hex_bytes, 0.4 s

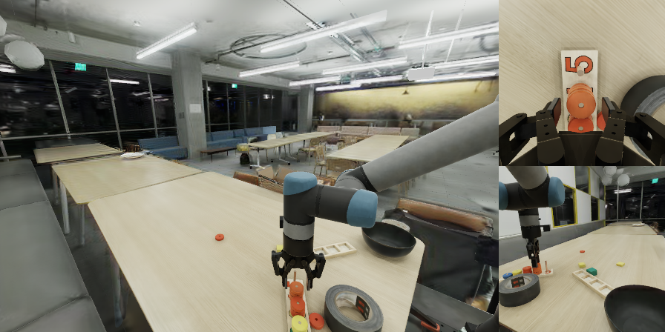R 122 444 442, 2 100 -1, 99 -3 -12, 50. Camera 511, 0 26 97, 100 1 0

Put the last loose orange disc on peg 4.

7FD80D64D80E7FE7FF6A5
